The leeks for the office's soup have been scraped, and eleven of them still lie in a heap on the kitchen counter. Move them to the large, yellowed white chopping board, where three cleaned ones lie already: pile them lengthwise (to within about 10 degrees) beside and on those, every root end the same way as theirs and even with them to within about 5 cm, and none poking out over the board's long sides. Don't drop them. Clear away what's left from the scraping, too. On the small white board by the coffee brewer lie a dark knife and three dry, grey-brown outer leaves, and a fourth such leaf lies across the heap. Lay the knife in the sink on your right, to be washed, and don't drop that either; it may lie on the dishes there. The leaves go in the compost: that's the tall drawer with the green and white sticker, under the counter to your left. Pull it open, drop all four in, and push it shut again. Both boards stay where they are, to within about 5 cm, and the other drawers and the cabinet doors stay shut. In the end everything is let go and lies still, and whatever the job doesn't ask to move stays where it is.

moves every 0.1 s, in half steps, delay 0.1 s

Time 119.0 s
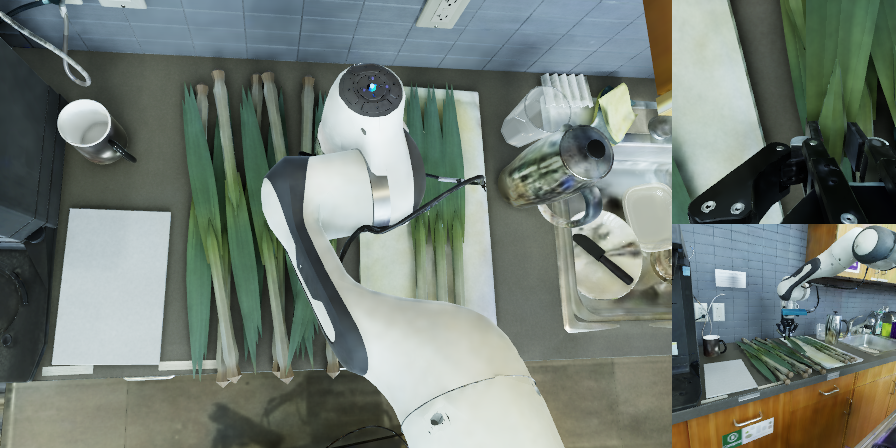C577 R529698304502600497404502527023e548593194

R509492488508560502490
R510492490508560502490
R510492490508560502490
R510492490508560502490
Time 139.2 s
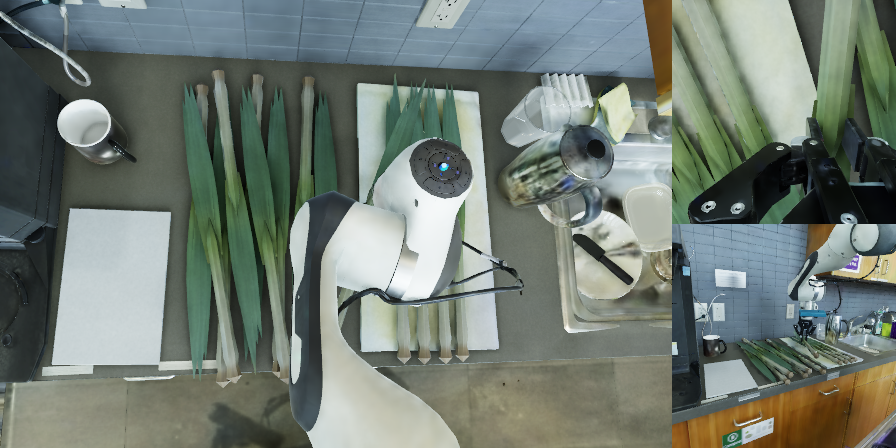C577 R546698285500600498403501526023e527586177

R536500512504450500490
R532510513504462500490
R529518512505476497490
R524522510505486497490
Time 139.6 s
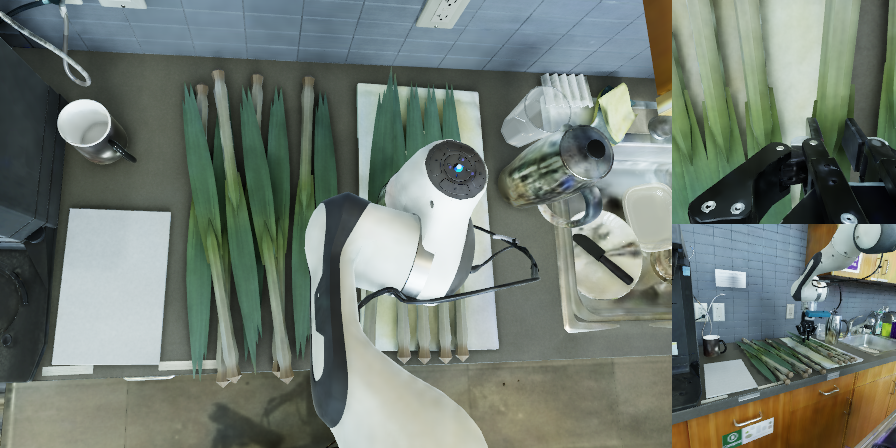C577 R549699285499600498400499504023e530585178

R521522509505492497490
R519522510504494498490
R520520512504496498490
R522520515
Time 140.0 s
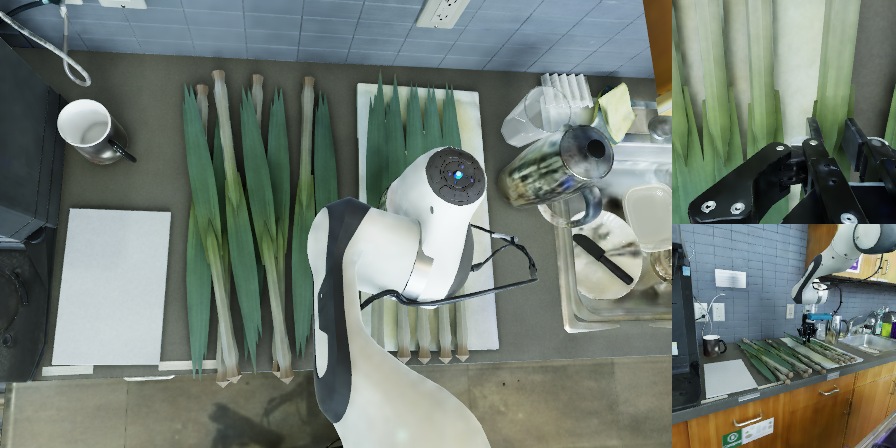C577 R550702284499600498400499499023e531585179

R522520515505498497490
R520518516
R518514517
R517510518
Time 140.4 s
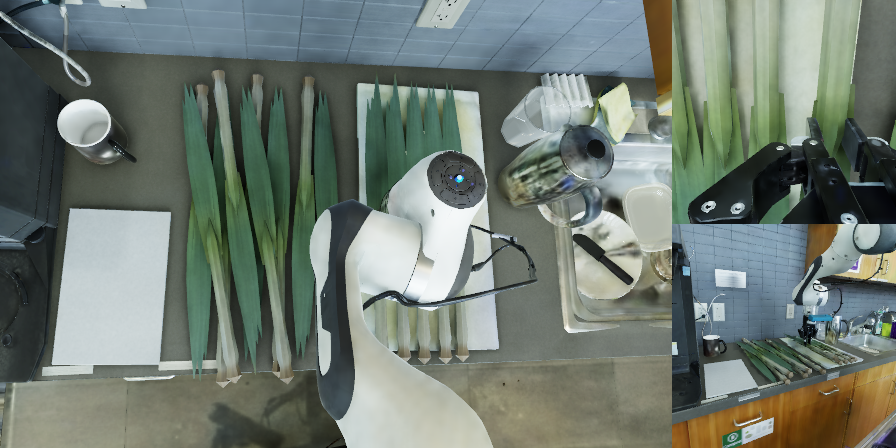C577 R551703284499600498400499497023e532585179

R515508519
R515508519
R515508519
R513508516
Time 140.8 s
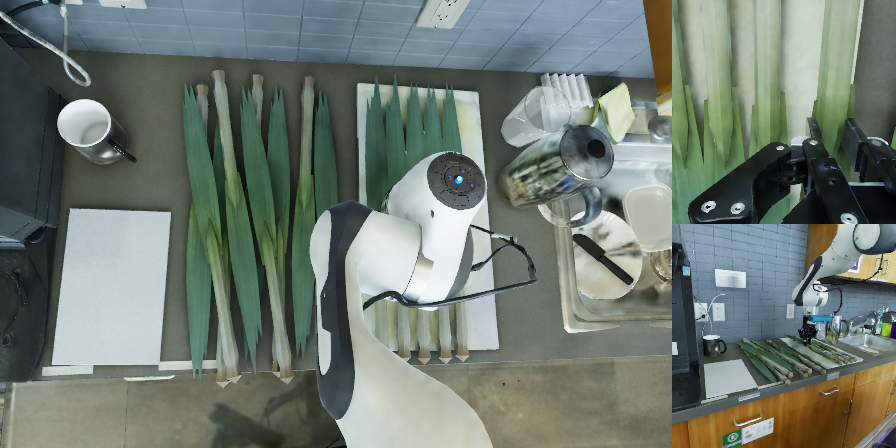C577 R552704285499600500400499497023e531585180

R511506512
R505504509
R499500507
R497498506
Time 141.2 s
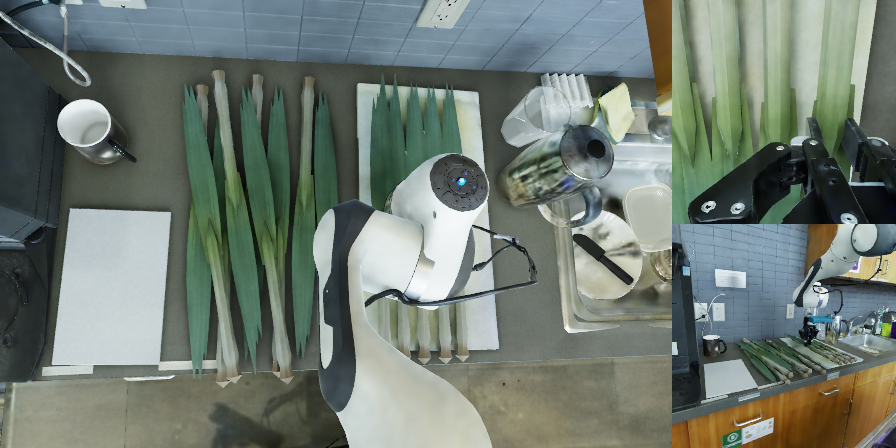C577 R553705285500600500400500498023e531586180

R498496505
R499496503
hold
hold
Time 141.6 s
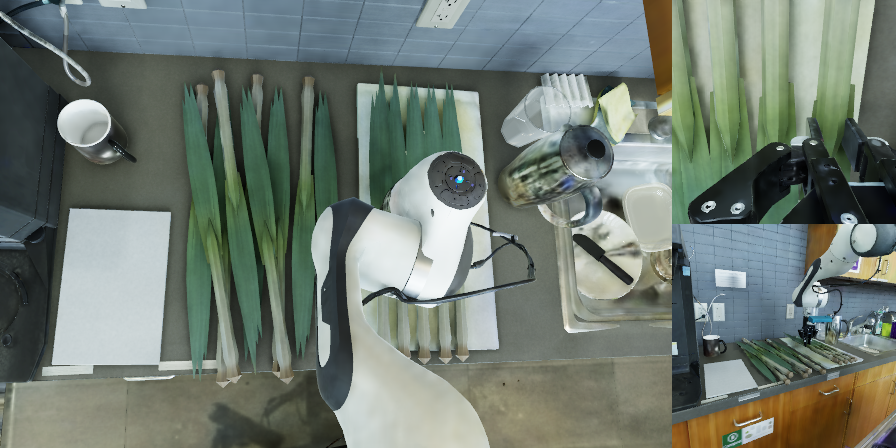C577 R553704286500600501400500498023e531587181

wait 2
R504514498
R505530497
R505540497
R504544500
R504532503
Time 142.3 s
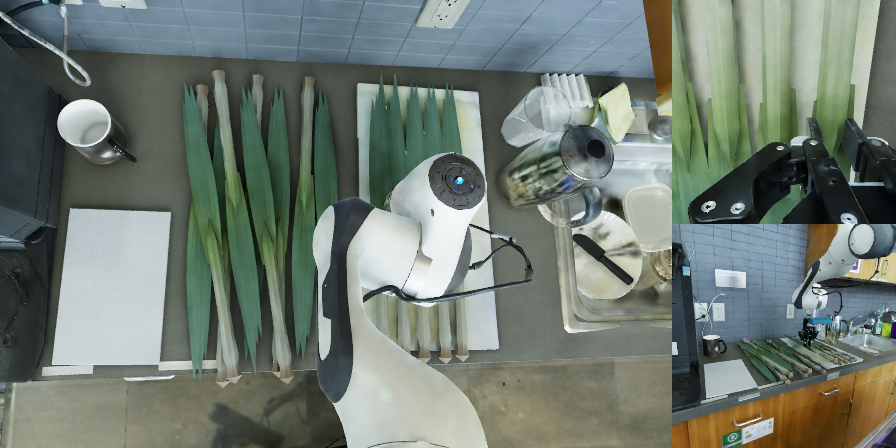C577 R553709286500600500400500499023e530588182

R502518504
R502506504502498499514
R500500504502498499509
R500500504502498499509
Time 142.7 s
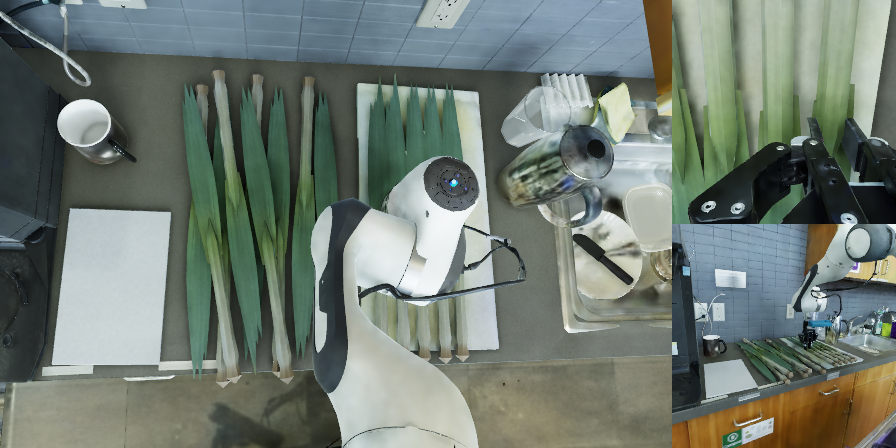C577 R554711286500600500400500498029e530589184

hold
R499504498
R500504496
R501504497
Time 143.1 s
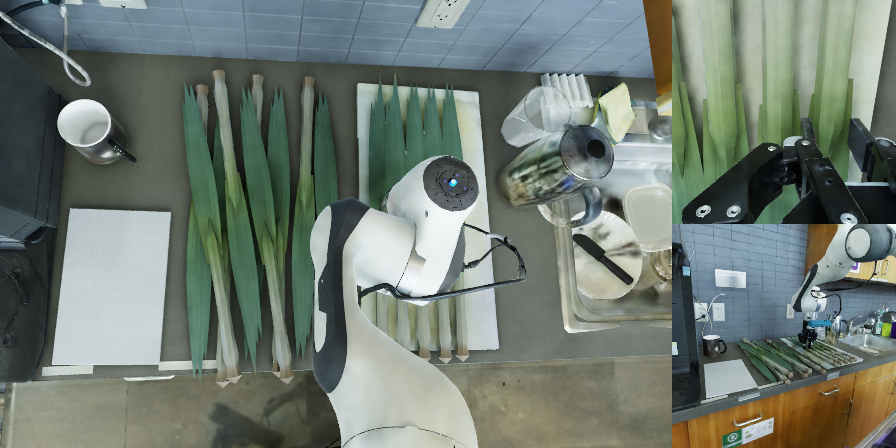C577 R553711286500600500400500498031e530589184

R503502496
R503502496
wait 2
R501478497
R501456497
R501434497
R499416494
R466428484501500502500
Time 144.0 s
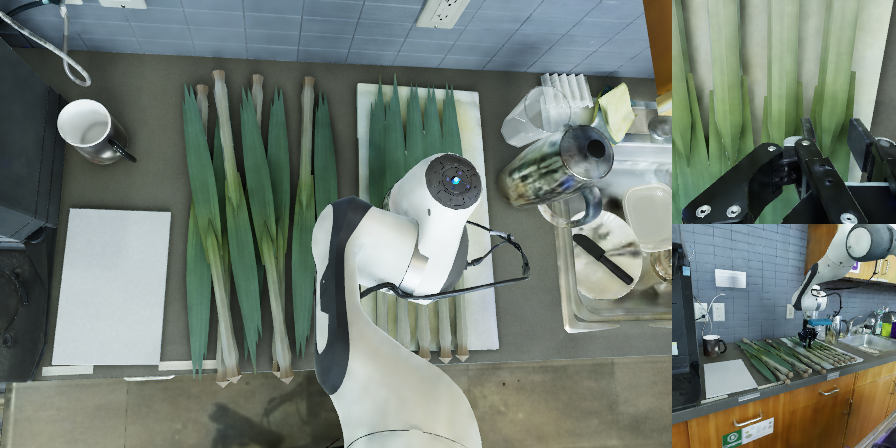C577 R554706288501600502400501497031e530588182

R434446479504498503500
R415466473504498503500
R407480466505496502500e508466451
R408486468509496500500e509468450
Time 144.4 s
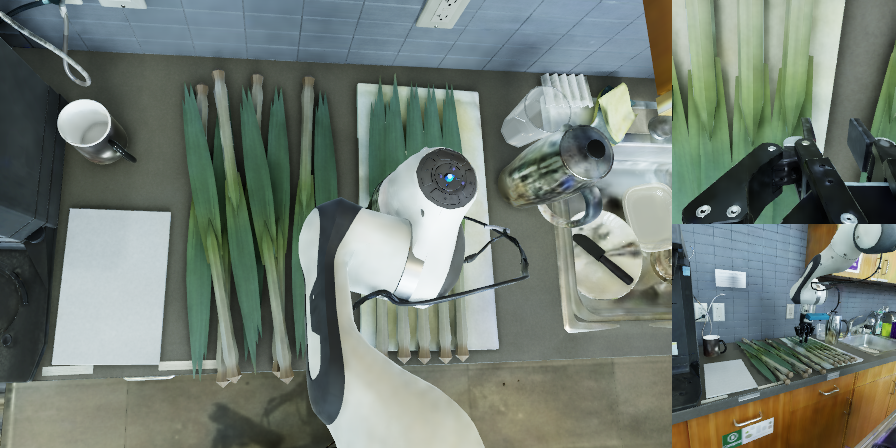C577 R543700288499600505400499494031e531584178

R414488467510496502500
R412486468511496503500
R410486467511496503500
R413488469511496503500
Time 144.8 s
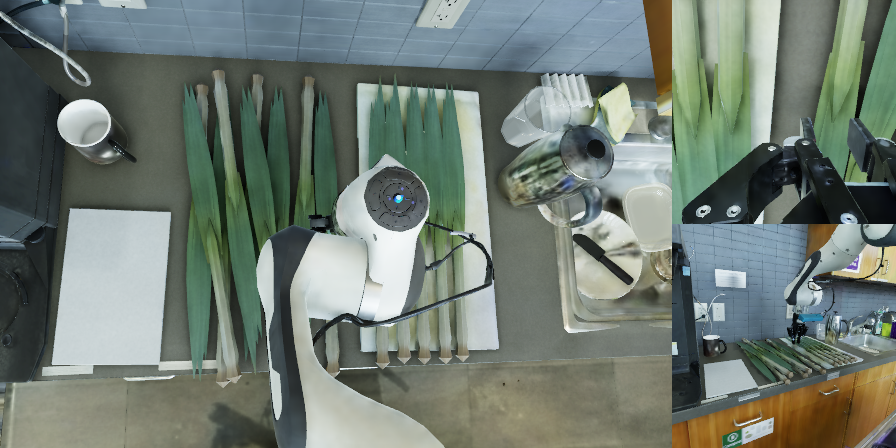C577 R530700287499599511401500490031e529582173

R411492469510496502507
R411494470510496502507
R419496471510496502505
R443496474507498501500
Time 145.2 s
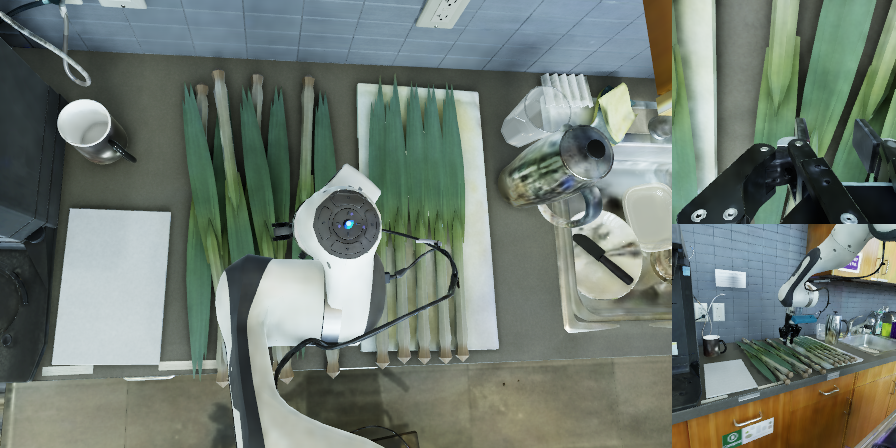C577 R516700285497598517401500486038e527581170

R455498474507500501500
R463498477505500502500
R464498479
R466498479503500501500
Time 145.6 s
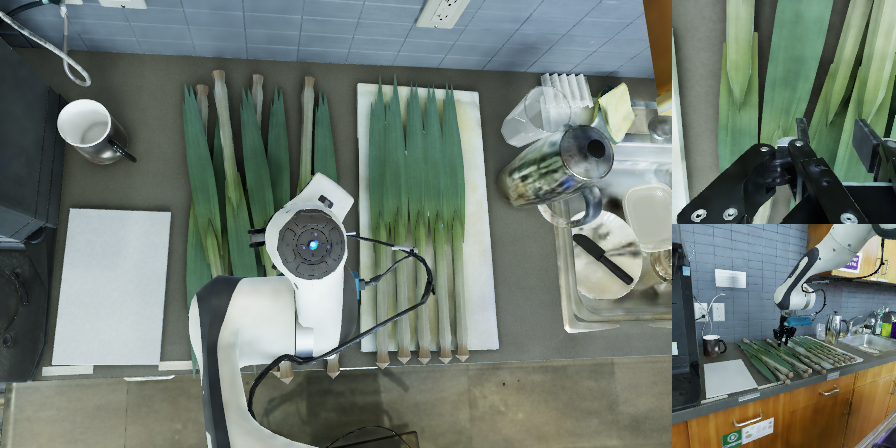C577 R509700284497598521401500484038e526581168

R471496479503500501500
R476496481e514488488
R479498482503500501500
R482498483
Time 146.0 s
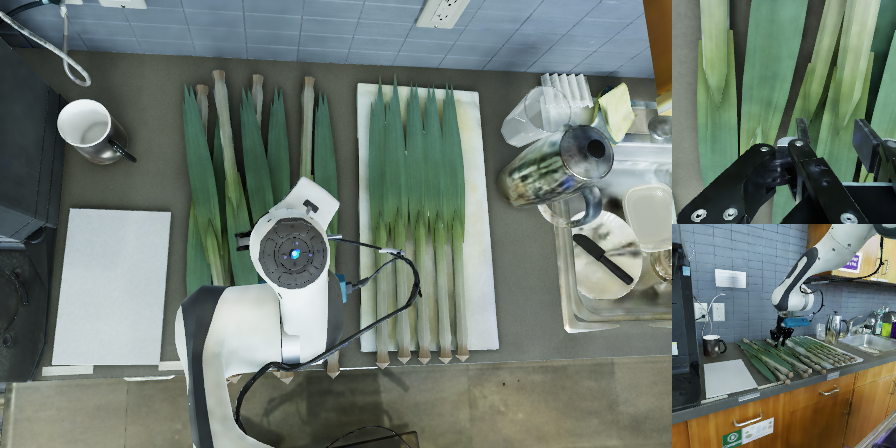C577 R504701283497597523402501483038e525582167

R484496483
R489496483501502502500
R494494485
R499494485
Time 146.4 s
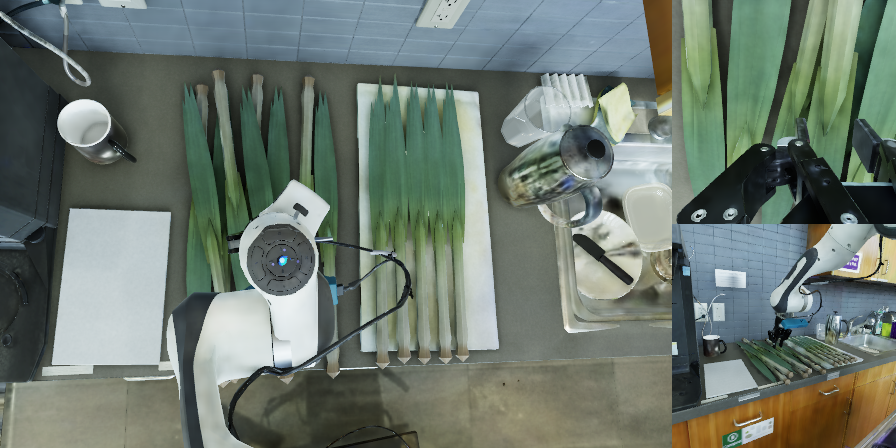C577 R502701283496597524402500482038e525582167

R500494484
R500494484
R501494486
R501494488
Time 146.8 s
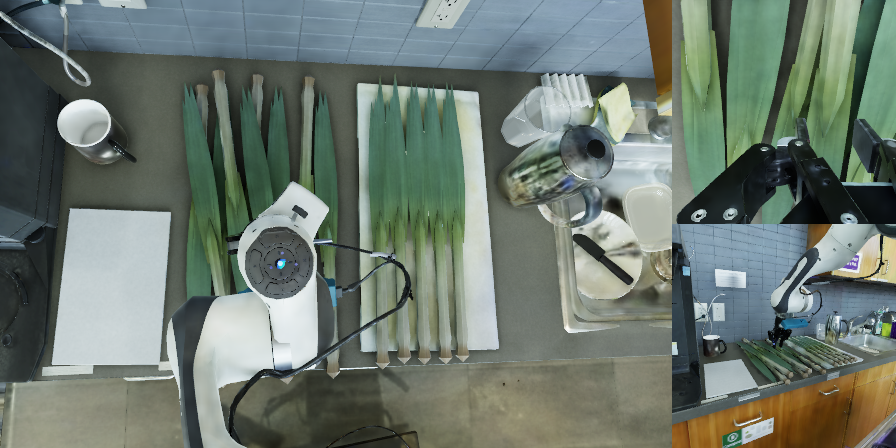C577 R502701282497597524401501483038e525581167

R500496491
R498498496
hold
hold
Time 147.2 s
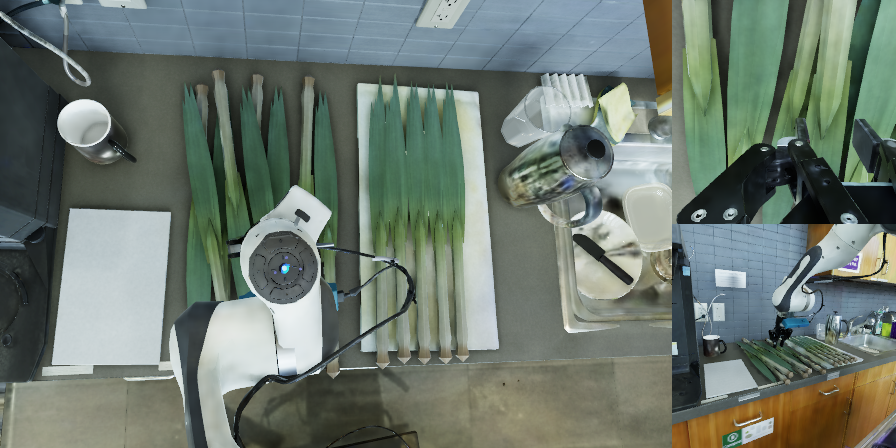C577 R502700281496597523401500483038e527580166

R499504503
R499504503
R502504504
R502502504
R502502504
R502502504
R502502504
R502518499
R503528496
R503536494
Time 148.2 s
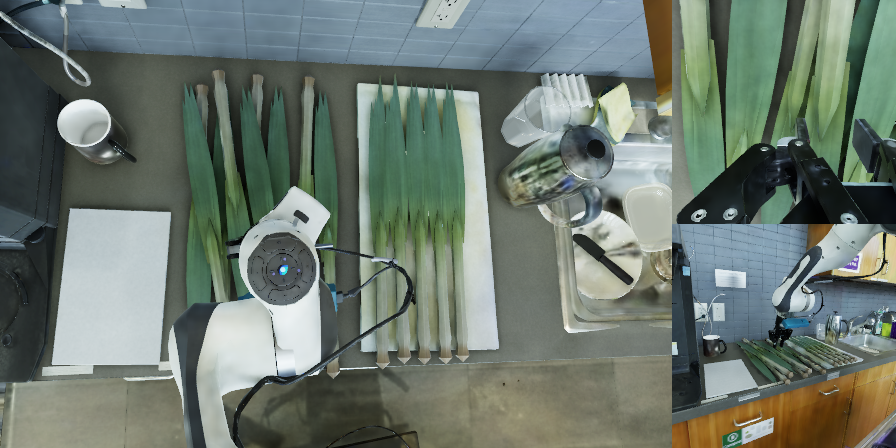C577 R502701281496597523401500483038e526580166

R501536493
R497530495
R496524497
R498522501
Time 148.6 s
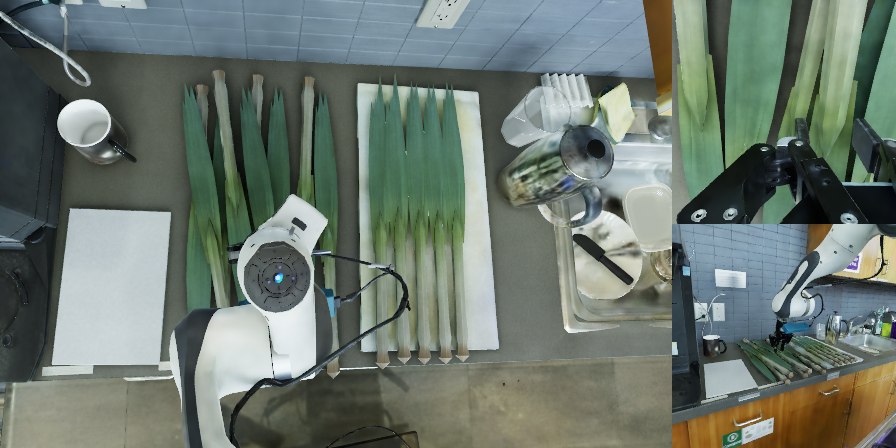C577 R502706279498597524401502484038e524582167

R499520503
R500522504
R500518504
R500514504
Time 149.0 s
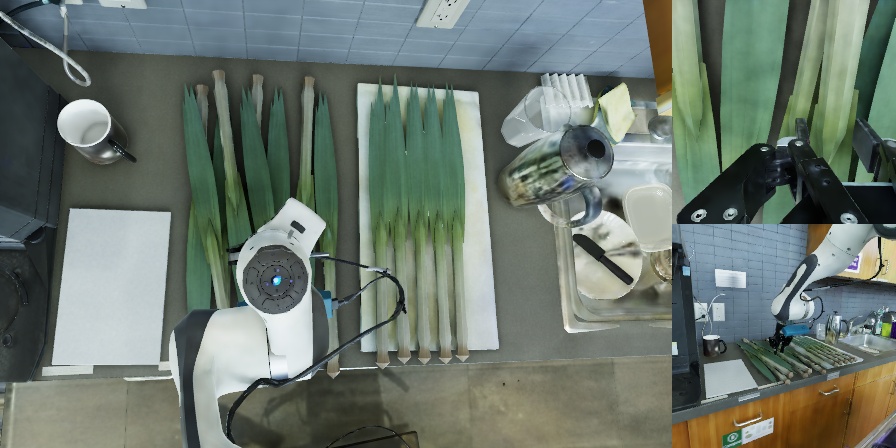C577 R502708279498597524401502485038e523583168

R500508504
R497504504
R497502504
R497502504
